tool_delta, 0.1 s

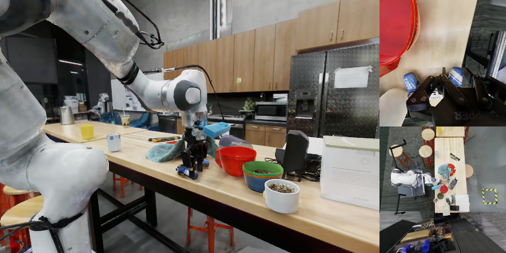R 13 260 617, 0 100 0, -55 0 -84, 50. Camera 288, -1 16 99, 100 4 0

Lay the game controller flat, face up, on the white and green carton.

R501506504500500503499
